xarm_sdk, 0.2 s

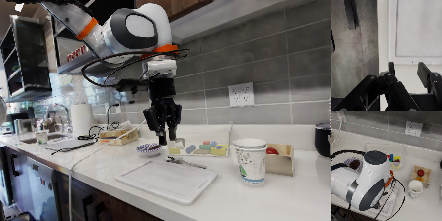R 368 -221 168, 0 0 -100, 100 -2 0, 40. Camera 11 -502 268, 79 61 -5, 61 -79 -11
arm.set_servo_cartesian([367.7, -221.4, 167.6, 179.8, -0.1, 88.8])
arm.set_gripper_position(384)

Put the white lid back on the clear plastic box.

arm.set_servo_cartesian([368.1, -211.6, 160.9, 179.9, -0.1, 88.8])
arm.set_gripper_position(386)
